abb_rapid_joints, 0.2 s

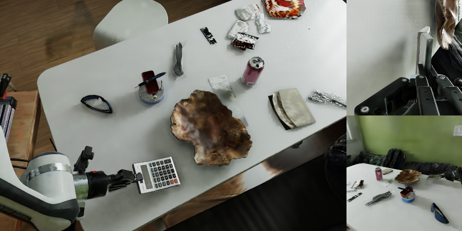R joints -28 28 8 -138 141 133 -83, 554 -109 76, 84 19 -51, 50 12 86, 9. Camera 648 -308 897, 4 45 -89, 100 -8 0
MoveAbsJ [-28.0,27.6,8.0,-137.6,141.2,133.4,-82.6], vmax, fine, tool0;
g_MoveTo 9.3;

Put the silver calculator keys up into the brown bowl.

MoveAbsJ [-25.9,18.0,11.5,-138.6,139.4,140.7,-75.7], vmax, fine, tool0;
g_MoveTo 0.5;
